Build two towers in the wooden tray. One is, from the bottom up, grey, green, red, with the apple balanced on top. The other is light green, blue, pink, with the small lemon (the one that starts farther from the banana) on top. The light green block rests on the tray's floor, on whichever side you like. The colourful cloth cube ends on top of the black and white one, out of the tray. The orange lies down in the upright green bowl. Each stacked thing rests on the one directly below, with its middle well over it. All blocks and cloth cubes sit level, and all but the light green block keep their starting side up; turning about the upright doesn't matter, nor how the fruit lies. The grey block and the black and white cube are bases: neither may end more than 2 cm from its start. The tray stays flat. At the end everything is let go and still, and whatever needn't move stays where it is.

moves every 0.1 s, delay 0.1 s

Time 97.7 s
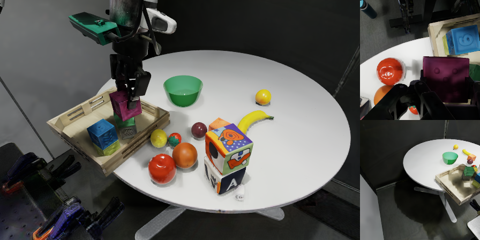C541 R461578351478596483436499577048e399447300

R472508503501490497490
R482504503501492497490
R482506503501492497490
R484507504501493497490
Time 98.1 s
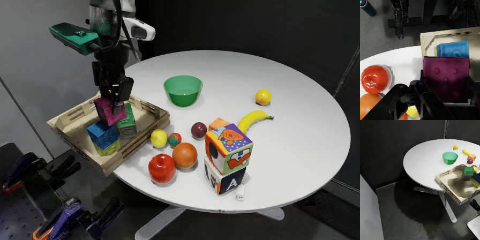C541 R451582351479596481429499571048e396446298

R484508504501493497490
R486508505501494497490
R494503504501495497490
R500502504501497497490
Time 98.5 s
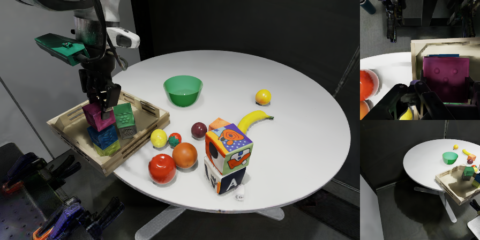C541 R442587352481596480425498566048e394446298

R504501505501499497490
R505502505
R506502506
R506502507500500498490
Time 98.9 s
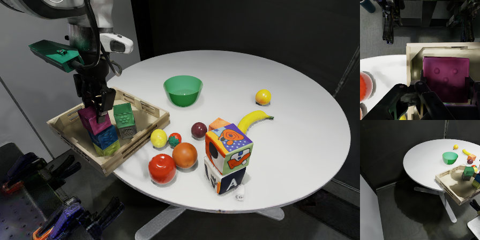C541 R439590351482596480423499564048e394446298

R507502507
R507503508
R507504509
R509503509
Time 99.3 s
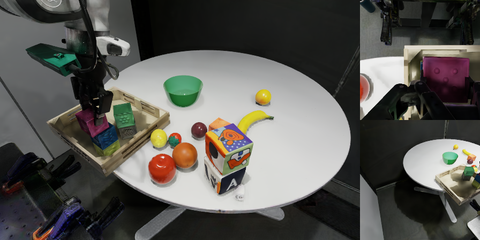C541 R438591351482596480422499563048e394446298

R510501509
R512500509
R512499509
R512499509
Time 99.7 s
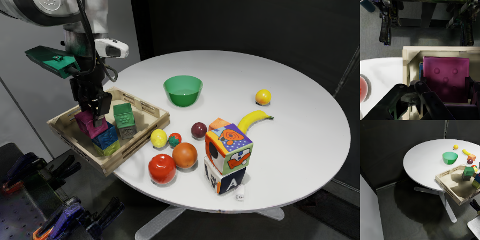C541 R437592351482596480422499562048e394446298

R512498509
R512498509
R511499508
R508500505
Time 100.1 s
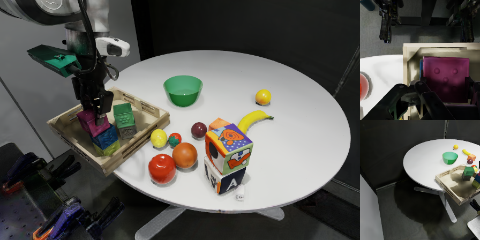C541 R438592352483597481423499563048e394446299

R505500501
R502500499
R501499498
R500498497
